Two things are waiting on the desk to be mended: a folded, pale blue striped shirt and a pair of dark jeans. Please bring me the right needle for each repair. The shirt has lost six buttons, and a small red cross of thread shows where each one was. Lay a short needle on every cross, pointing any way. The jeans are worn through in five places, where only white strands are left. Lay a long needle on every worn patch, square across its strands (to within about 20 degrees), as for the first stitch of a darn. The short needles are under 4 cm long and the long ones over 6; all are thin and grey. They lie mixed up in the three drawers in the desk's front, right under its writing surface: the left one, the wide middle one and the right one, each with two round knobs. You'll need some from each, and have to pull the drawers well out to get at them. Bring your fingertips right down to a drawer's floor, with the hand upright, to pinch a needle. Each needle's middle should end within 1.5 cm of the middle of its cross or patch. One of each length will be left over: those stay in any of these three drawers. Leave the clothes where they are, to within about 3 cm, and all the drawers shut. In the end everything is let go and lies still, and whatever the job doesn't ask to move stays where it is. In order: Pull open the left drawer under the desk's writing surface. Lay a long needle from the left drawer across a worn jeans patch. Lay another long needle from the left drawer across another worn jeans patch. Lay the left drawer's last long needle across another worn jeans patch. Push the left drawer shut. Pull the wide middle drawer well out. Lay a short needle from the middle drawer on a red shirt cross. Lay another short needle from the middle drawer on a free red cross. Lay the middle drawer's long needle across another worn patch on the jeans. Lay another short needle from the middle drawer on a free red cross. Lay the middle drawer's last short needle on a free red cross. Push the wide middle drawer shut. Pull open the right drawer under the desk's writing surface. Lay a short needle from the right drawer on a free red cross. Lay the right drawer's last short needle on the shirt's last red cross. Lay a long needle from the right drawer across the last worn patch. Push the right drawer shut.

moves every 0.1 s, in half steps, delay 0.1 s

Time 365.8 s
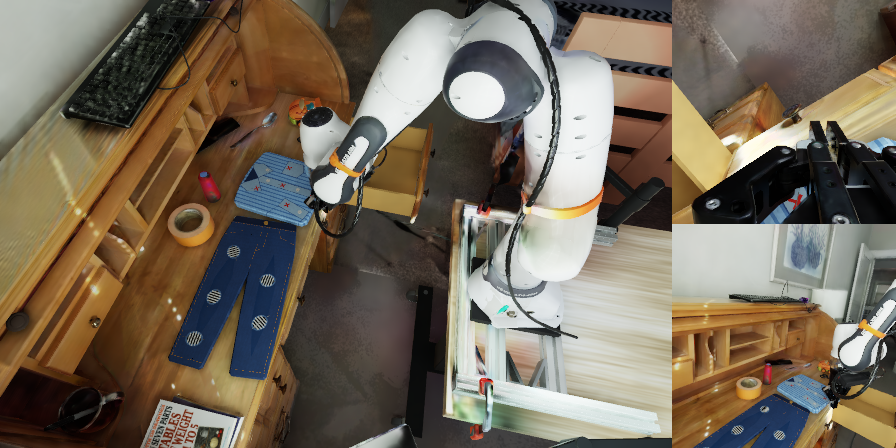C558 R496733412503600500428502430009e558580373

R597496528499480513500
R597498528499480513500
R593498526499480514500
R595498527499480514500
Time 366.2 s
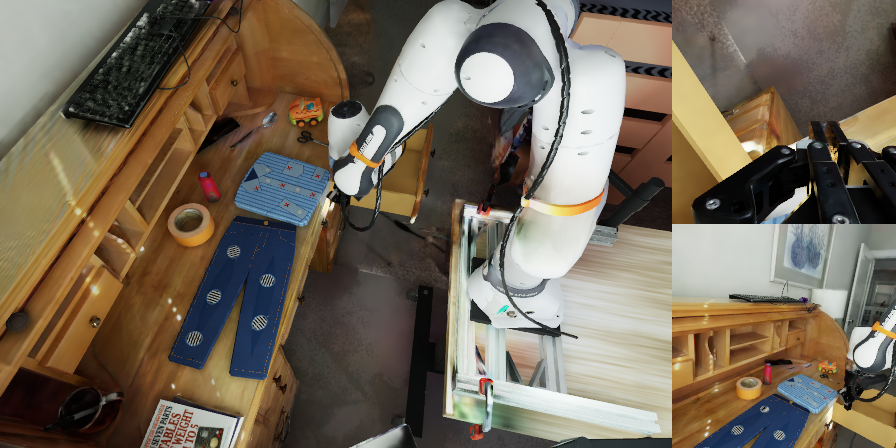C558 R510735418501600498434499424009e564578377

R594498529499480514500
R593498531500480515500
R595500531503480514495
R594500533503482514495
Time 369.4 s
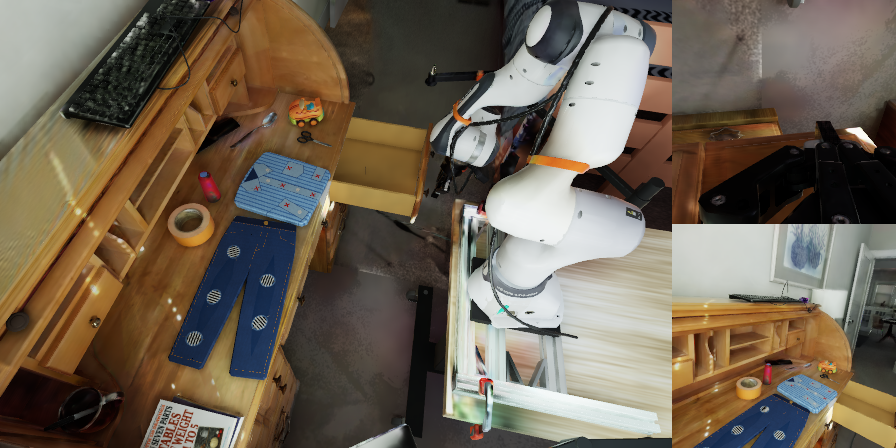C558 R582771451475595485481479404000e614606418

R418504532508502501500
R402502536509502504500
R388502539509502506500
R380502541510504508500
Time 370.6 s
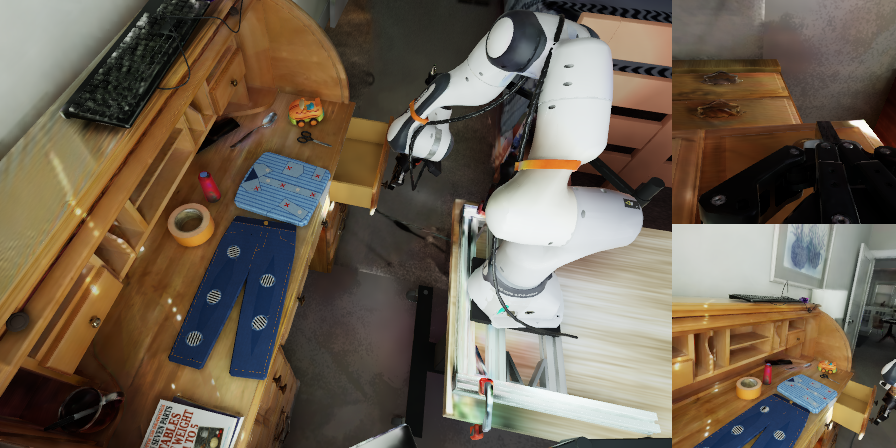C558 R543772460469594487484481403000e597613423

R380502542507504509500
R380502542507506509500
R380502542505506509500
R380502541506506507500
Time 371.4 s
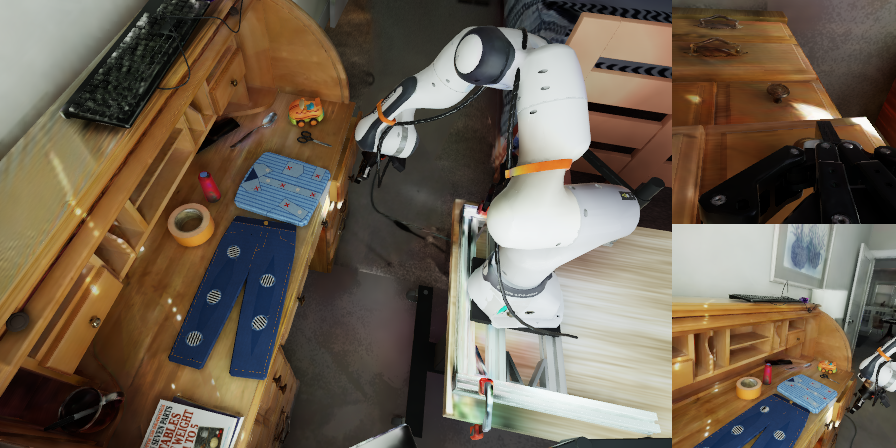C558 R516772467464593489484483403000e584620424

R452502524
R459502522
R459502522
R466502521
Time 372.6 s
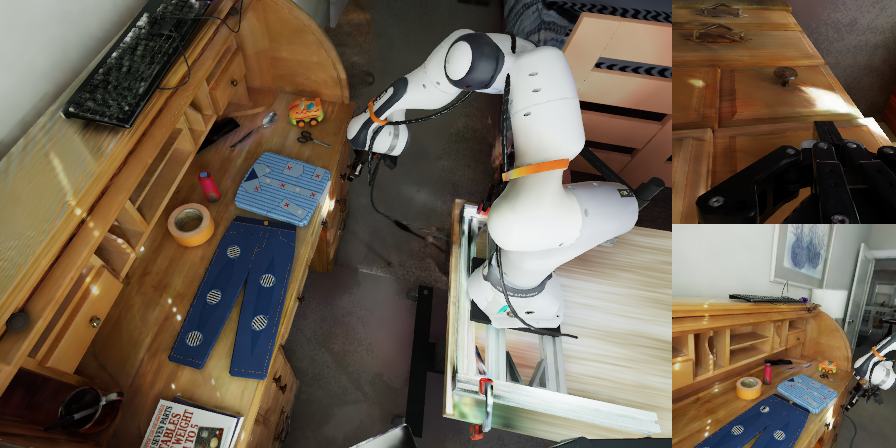C558 R513771471464593492481484403012e581619423

R601372467534510485540
R581390464527506487540
R561418460517502490540
R546450467509500493540
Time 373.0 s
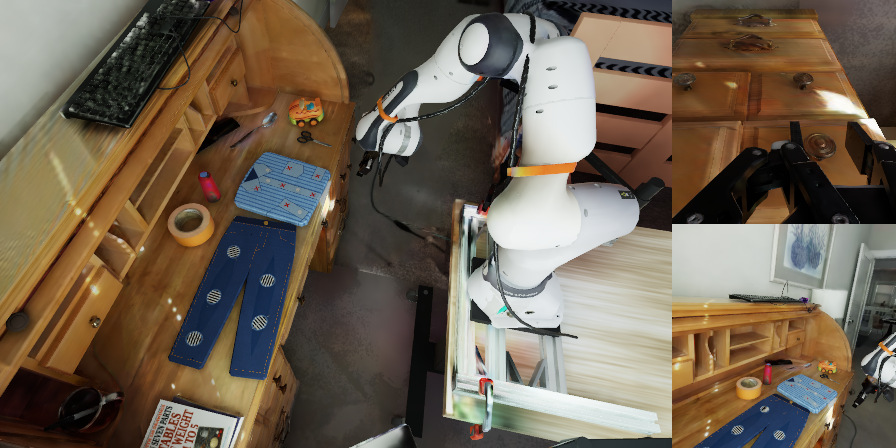C558 R522758470468595504477497403048e583609419

R534474475507502494540
R529486481506502496531
R525490486504502495522
R522490487503502497514
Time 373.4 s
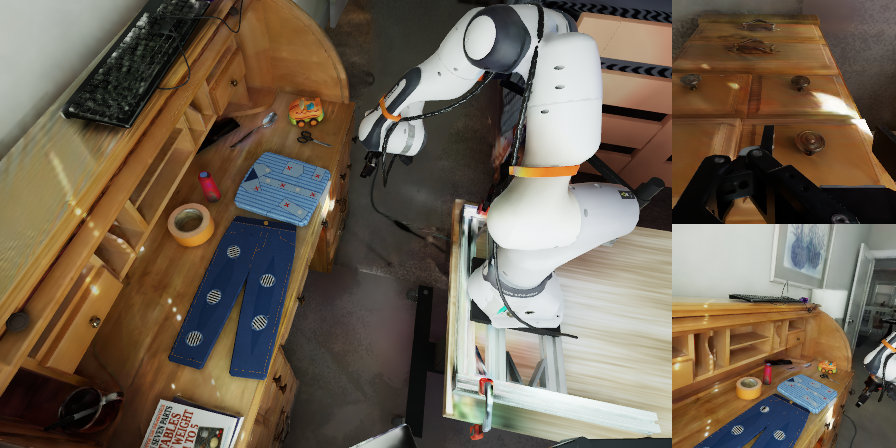C558 R523756468469595506477499403079e584604417

R517492490501500496505
R511492494
R505496498
hold
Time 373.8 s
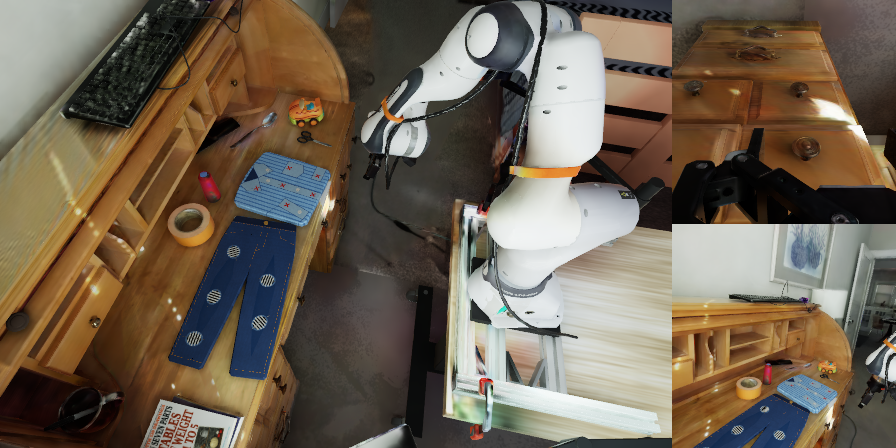C558 R526755466470595507477500403088e584602416

R497502501
R496504500
R496506500
R496504500
R496504500
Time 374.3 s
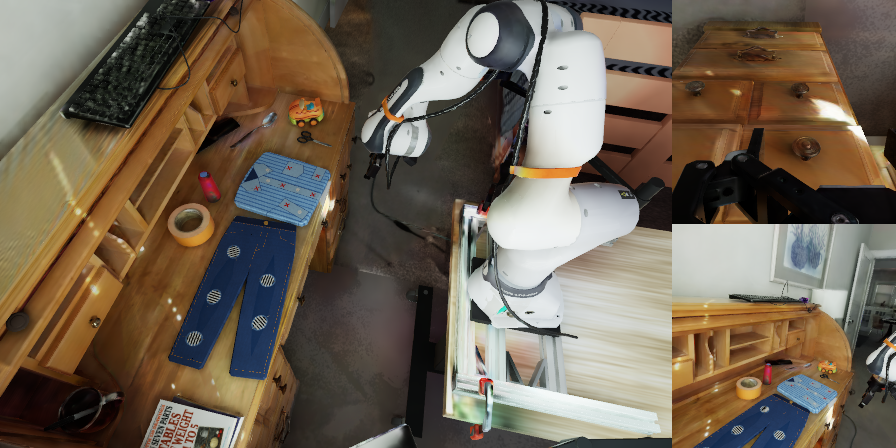C558 R526755466471595507477500403088e584602415

R497504503
R497504503
R499504504
R497504503
R497504503
R497504503
R497504503
R497504501
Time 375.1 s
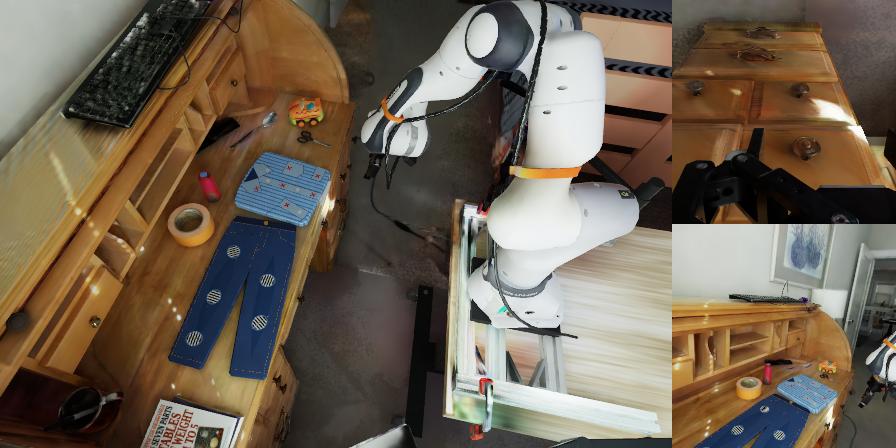C558 R526755467471595507477501403088e583602415

R498504499
R498504499
hold
hold
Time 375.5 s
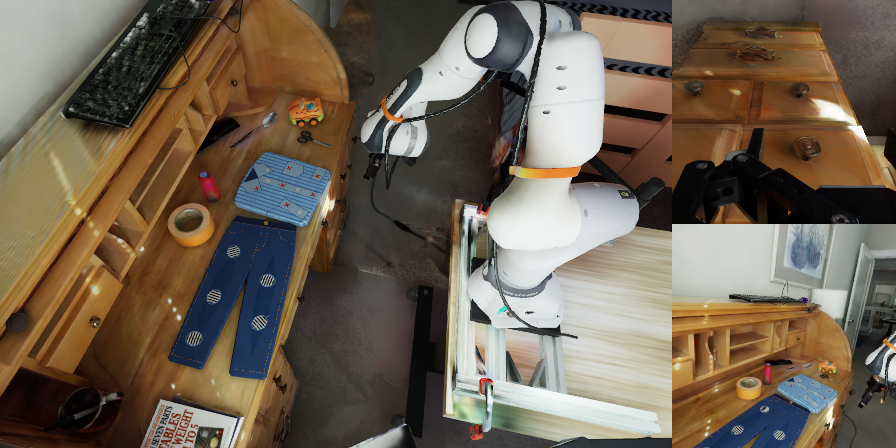C558 R526755467471595507477500403088e583602415

hold
hold
hold
hold
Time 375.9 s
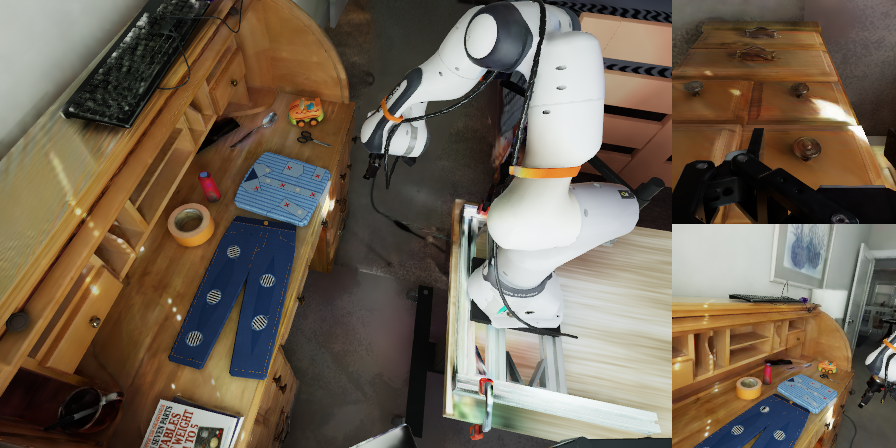C558 R526755467471595507477500403088e583602416

done
